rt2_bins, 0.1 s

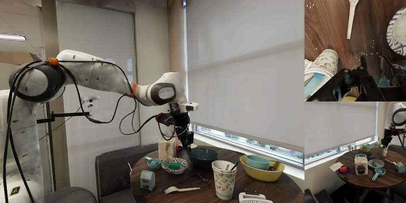R 597 -45 165, 17 -6 -98, 19 98 -3, 30. Camera 167 -568 416, 45 89 -5, 89 -45 -4

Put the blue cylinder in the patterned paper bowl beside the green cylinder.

0 131 119 130 129 129 136 168
